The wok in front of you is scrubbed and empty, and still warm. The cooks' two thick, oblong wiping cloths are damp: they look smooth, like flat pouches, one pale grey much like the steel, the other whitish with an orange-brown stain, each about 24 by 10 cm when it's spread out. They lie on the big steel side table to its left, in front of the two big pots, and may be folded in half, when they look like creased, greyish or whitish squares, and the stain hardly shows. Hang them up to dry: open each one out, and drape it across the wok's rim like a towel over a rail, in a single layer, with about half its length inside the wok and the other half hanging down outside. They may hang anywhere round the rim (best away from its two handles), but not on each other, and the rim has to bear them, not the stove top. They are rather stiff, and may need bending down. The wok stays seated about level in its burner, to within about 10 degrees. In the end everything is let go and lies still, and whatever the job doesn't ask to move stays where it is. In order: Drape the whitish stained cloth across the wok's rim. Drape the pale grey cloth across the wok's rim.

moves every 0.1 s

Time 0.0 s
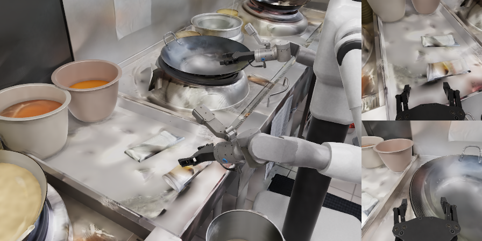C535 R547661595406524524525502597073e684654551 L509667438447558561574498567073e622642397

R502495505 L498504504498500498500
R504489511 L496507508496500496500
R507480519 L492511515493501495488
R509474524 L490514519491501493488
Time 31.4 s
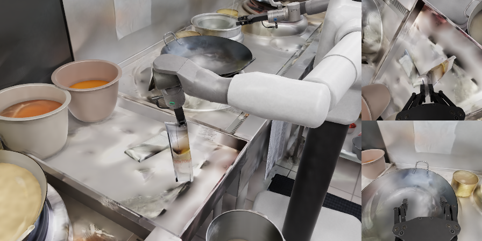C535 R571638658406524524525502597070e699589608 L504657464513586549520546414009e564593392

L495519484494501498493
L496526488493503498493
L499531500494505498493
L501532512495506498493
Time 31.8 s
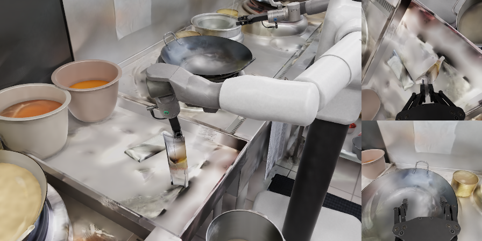C535 R571638658406524524525502597070e699589608 L502667462517590541516539409009e560595396

L502522511497504499493
L503521513497505499493
L504528517495506499493
L504520519498505499493e487499517
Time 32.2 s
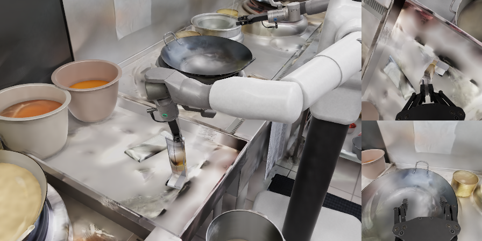C535 R571638658406524524525502597070e699589608 L503676469520591536509535407009e555598403

L504519517498505499493e487498517
L502522518496507500493
L504518519497506500493
L504521517497505500493
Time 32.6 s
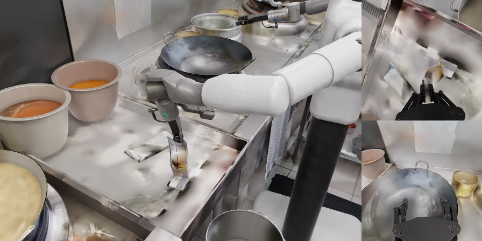C535 R571638658406524524525502597070e699589608 L503683477522593531502531405009e550599410

L504526519495506500493
L506521518497505499493
L505521518497504500493
L503525519496505501493
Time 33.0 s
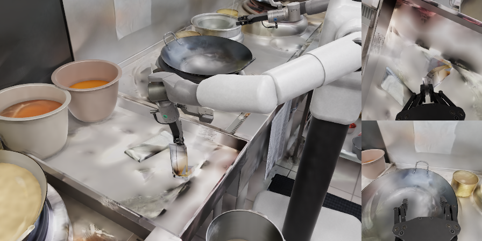C535 R571638658406524524525502597070e699589608 L504692484523594524495526404009e547603419

L506521519497505500493
L506521517498504500493
L505526520497504501493
L506522518498503500493
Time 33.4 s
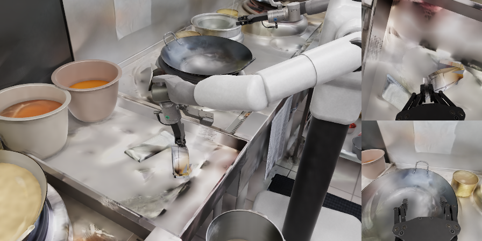C535 R571638658406524524525502597070e699589608 L506701493524595520489523403009e545607428

L506522518498503500493
L505525517497503501493
L507519515498502500493
L505516511498501500493
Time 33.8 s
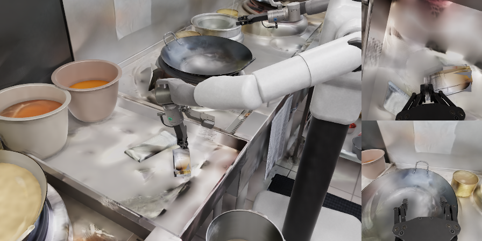C535 R571638658406524524525502597070e699589608 L508709499523596516485520403009e544612436

L503516510497501501493
L506515511497501501493
L504509506
L503508504498500500493
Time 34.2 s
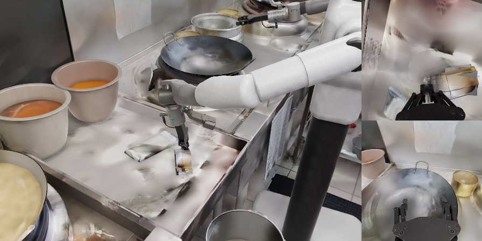C535 R571638658406524524525502597070e699589608 L509713503522597513484517403009e545614441

L502508504
L503508505498500501493
L502507503
L503506502498501500493e499498508
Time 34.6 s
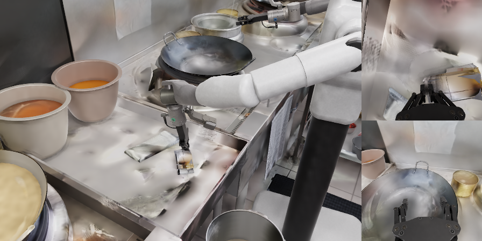C535 R571638658406524524525502597070e699589608 L510716505521597511485515402009e545615444

L502505501e499498508
L500503502
L501504502499500501493
L502504502
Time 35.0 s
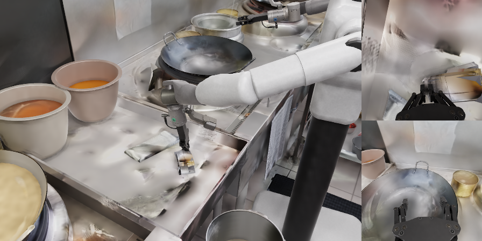C535 R571638658406524524525502597070e699589608 L510717506520597510484513402009e545615447

L503503501
L502502500
hold
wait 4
L500500500499500500508
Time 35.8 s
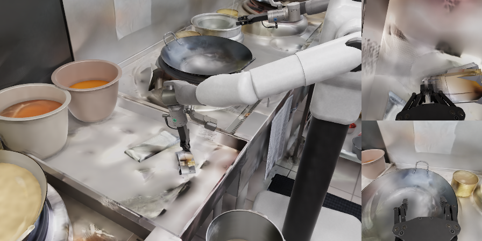C535 R571638658406524524525502597070e699589608 L511717506521597509484513402009e545615447

hold
hold
hold
hold
L499499500500500500514
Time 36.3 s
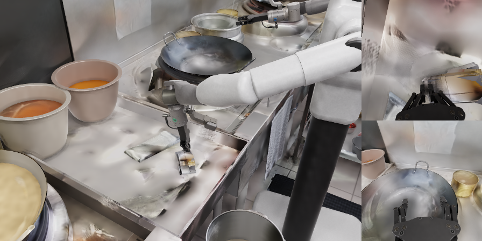C535 R571638658406524524525502597070e699589608 L511717506521597509484512402011e545615447

L499498500500500500511
L498491500500500500518
L497484500500500500512
L492478501501500504513
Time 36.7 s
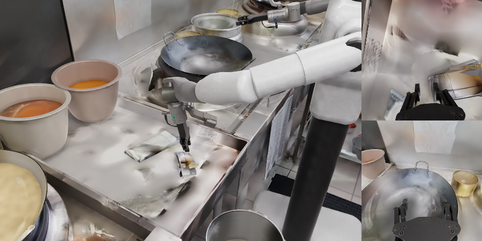C535 R571638658406524524525502597070e699589608 L510713506520598509484512402031e544613445

L490476503502500508507
L488478503503501513500
L487481503504501516500
L489483504505501515500
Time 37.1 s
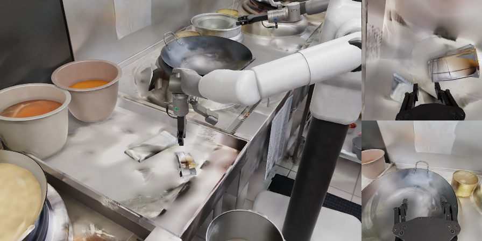C535 R571638658406524524525502597070e699589608 L504706507500599513482513402036e543608435

L490484505505501515500
L493487504503501511500
L497491503502501507500
L497495502501500504500
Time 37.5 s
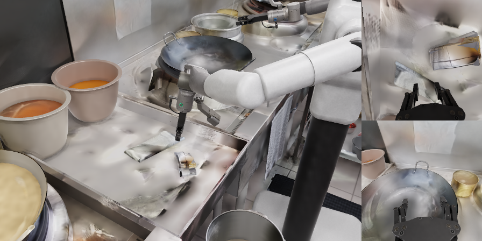C535 R571638658406524524525502597070e699589608 L501701508486598517479514403036e544606429

hold
hold
hold
L500502498501499497500
L500505497501498495500
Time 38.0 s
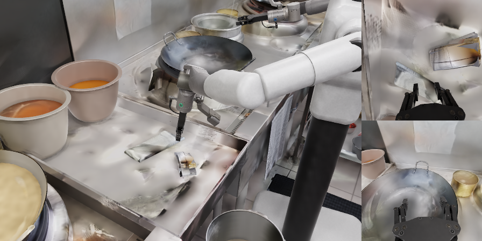C535 R571638658406524524525502597070e699589608 L501702507488598517480515403036e544606430

L498510494501495490500
L499514494502494485500
L496516491502492485500
L496517491501492485500
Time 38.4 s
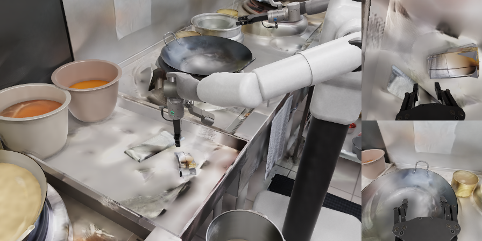C535 R571638658406524524525502597070e699589608 L501707504507598519493520402036e544609435

L498517493501494488500
L497516495501495492500
L500515498501497496500
L501514501
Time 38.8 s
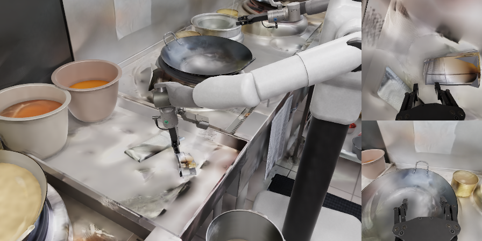C535 R571638658406524524525502597070e699589608 L500713503516597521500521402036e544613441

L502510502
L502508501
L501507500499501500488
L502508500499501500488
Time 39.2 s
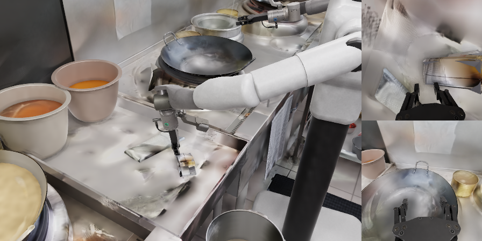C535 R571638658406524524525502597070e699589608 L500716503515597520500521402029e545615443

L502508500500500500481
L502508499500500499487
L501507500500500499480
L501505501500500500486
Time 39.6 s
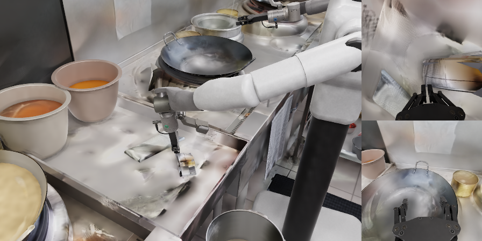C535 R571638658406524524525502597070e699589608 L500718503516597521500521402003e545616445

L502503500
L502502500
L501498499
L501495499
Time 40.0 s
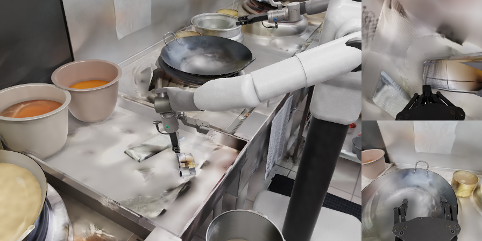C535 R571638658406524524525502597070e699589608 L501718503516597520500521402000e545615442

L500486498500500502500
L500479497500499504500
L500472494501498508500
L502468492501498511500
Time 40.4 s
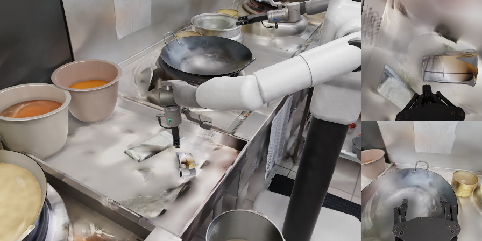C535 R571638658406524524525502597070e699589608 L500708500504598520501520402000e545610430

L504467490501499512500
L504468491502499513500e511491459
L504477493501499510500e510496471
L505485497501499505500
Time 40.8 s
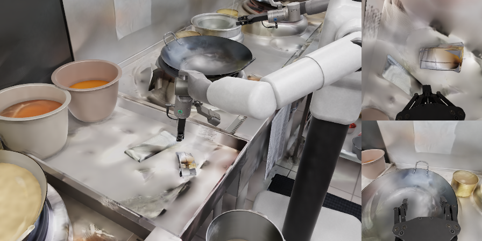C535 R571638658406524524525502597070e699589608 L501699497491597521500521402000e548606418

L503493499
L499497499
hold
hold
L499502501499501500514
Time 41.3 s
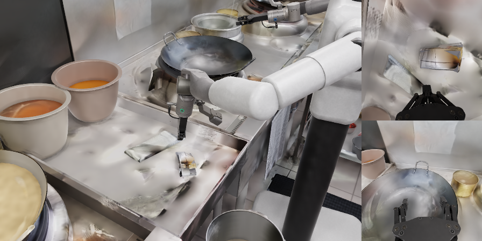C535 R571638658406524524525502597070e699589608 L502698497490597521499521402002e548606418

L499504503498501499507
L500510506496502496510
L500514508495502494505
L500516509494502494514
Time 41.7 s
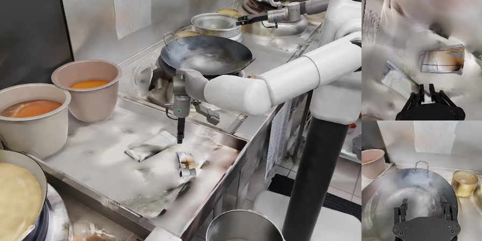C535 R571638658406524524525502597070e699589608 L502702499496599516498516401014e546608425

L499517508494502494511
L499517509494503494516
L500518508494502493511
L501519506495501495510
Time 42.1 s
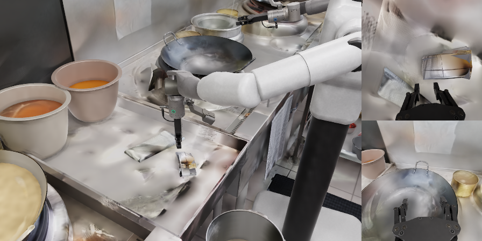C535 R571638658406524524525502597070e699589608 L502708503505600508495508400033e544611438

L500519503496501497505
L501518501498501498500
L501518501
L501516499
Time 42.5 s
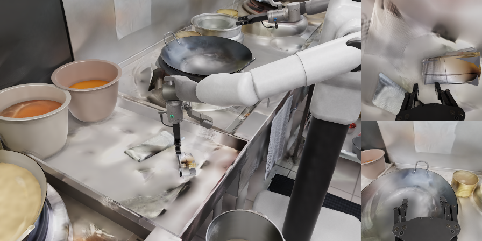C535 R571638658406524524525502597070e699589608 L501715503507600505495506400036e544614444

L502514500
L502510500
L502508499
L502507499500500500489
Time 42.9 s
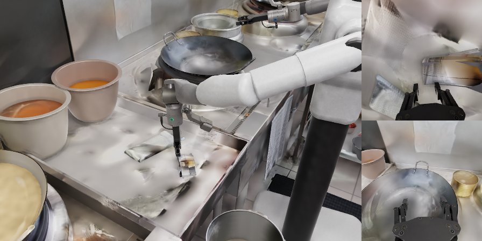C535 R571638658406524524525502597070e699589608 L501718503507600505495506400034e545615446

L503507499499500500489
L504508499499500499481
L503508500500501499486
L503507500500501499480
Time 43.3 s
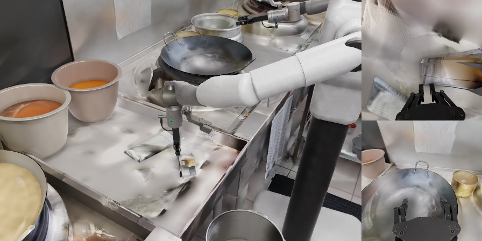C535 R571638658406524524525502597070e699589608 L501720503507600505494505400009e545616447

L504505500500500499487
L504503500
L502502500
L502499500
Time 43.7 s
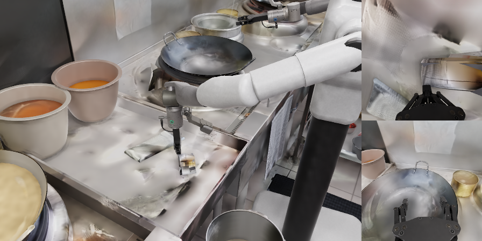C535 R571638658406524524525502597070e699589608 L501720503507600505494505400000e545616447

L502497500
L501488499500500501500
L500481498501499503500
L499475496502498506500
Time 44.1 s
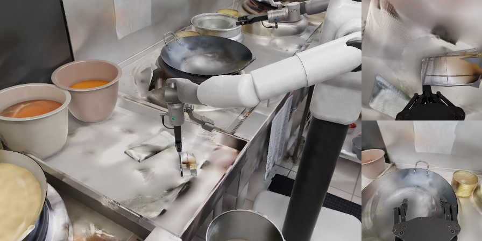C535 R571638658406524524525502597070e699589608 L502715502504600505496506400000e545614441

L501472494503497508500
L502471492503497509500
L502471492503498510500
L502478495502499507500
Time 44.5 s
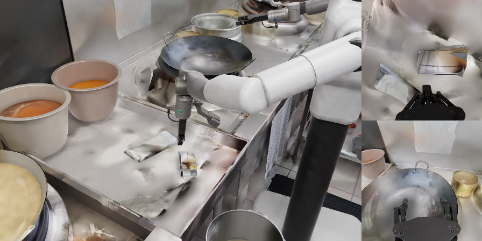C535 R571638658406524524525502597070e699589608 L502704498490599509499509400000e545608427

L502486497502499504500
L500493499
L500497500
L499498501
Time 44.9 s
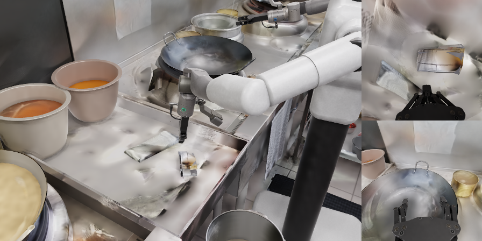C535 R571638658406524524525502597070e699589608 L503702498489599510500510401000e546607425

L499498500
L499499501
L499499501
hold
L500501501500501499514
L501502502499501498507
L503505504499502496510
L504508506499503494500
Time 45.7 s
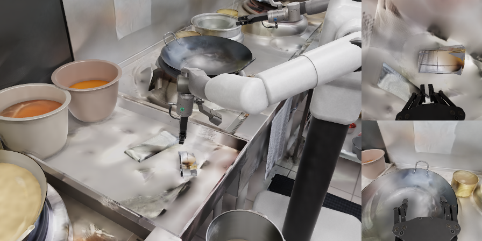C535 R571638658406524524525502597070e699589608 L503703499493599510498510400010e545608427

L504510505499503493514
L505511505498504492510
L506512504498504492515
L505512504498503493511
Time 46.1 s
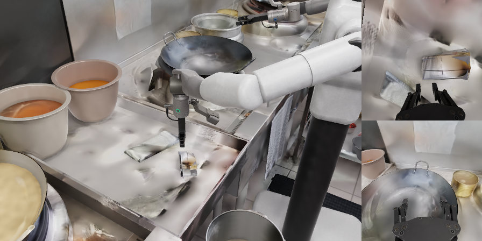C535 R571638658406524524525502597070e699589608 L505707502504600508493508401028e544610434

L504514502498502494511
L504516502498502496506
L503517501
L502517500
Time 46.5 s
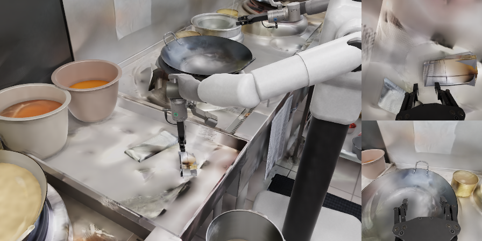C535 R571638658406524524525502597070e699589608 L506712503509599506491507401036e544612440

L502516498
L502514498
L502511498
L503508499
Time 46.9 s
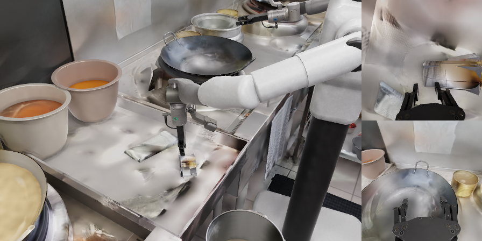C535 R571638658406524524525502597070e699589608 L506716503508599506491507401036e545614441

L503507499500500499488
L503507499500500499488
L502508498499500499481
L503508499499501499487
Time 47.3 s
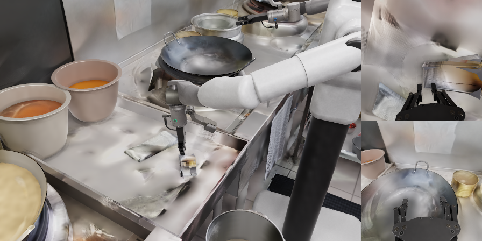C535 R571638658406524524525502597070e699589608 L505718503509599507491507401017e545615442

L503507499500501500481
L503505499500500500487
L503504498
L502503498
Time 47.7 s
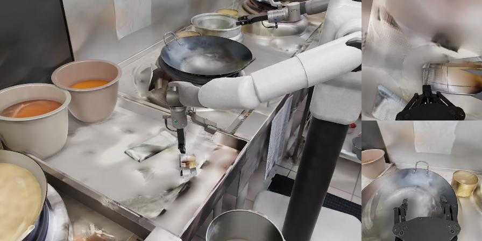C535 R571638658406524524525502597070e699589608 L506719503509599507491508401000e545616443

L502500498
L502497498
L501490497
L500484497500499501500
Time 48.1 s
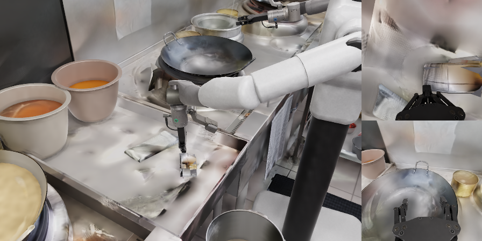C535 R571638658406524524525502597070e699589608 L506717502509599506491507401000e545614440

L499478495501498505500
L501474493502498507500
L501473491502498507500
L501474491502498508500
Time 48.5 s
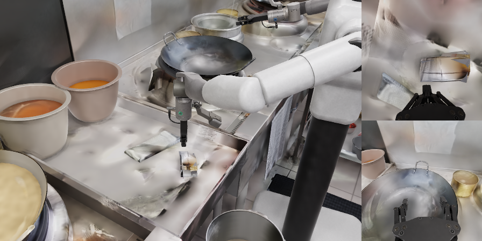C535 R571638658406524524525502597070e699589608 L506705499497600509495509401000e545609429

L502481493501499506500
L503488495501500503500
L501495498
L500499499
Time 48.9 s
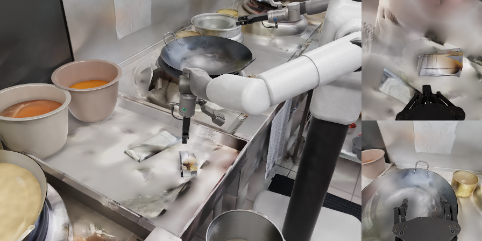C535 R571638658406524524525502597070e699589608 L506702498494599510495510401000e546607424

hold
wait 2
L501501500500501499514
L502503501499501498507
L505506503498503495509
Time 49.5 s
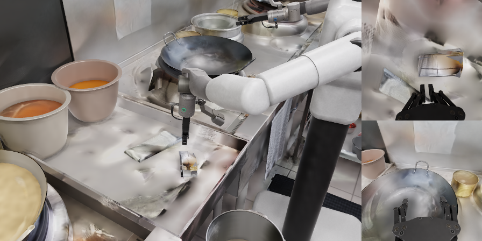C535 R571638658406524524525502597070e699589608 L507703498497599510493510401009e545607425

L508509504498505492500
L507510503497505492514
L507511502496505492511
L509511503497505491516
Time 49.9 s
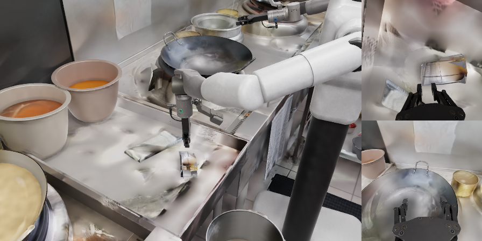C535 R571638658406524524525502597070e699589608 L510706500509599506487507401023e544609433

L508512503497504491511
L506514502497503493511e497501522
L505515501498503495506e498501520
L501513499498502498500
